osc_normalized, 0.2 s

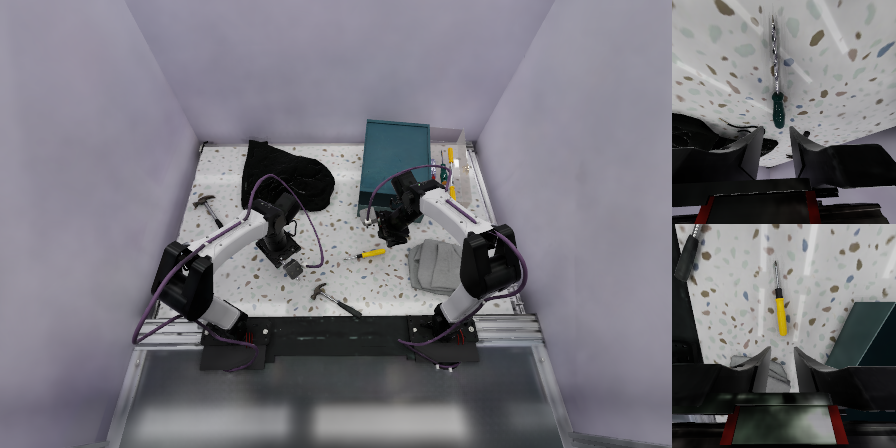R 262 -152 95, -9 49 -87, 99 11 -4, 37. L 244 201 81, 2 0 -100, -66 75 -1, 39. Camera -173 12 964, 49 0 -87, -1 -100 0

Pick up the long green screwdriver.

[-0.013, 0.028, -0.021, 0.027, -0.022, 0.041, 0.12, 0.001, -0.002, -0.001, -0.004, -0.007, -0.003, 0.09]
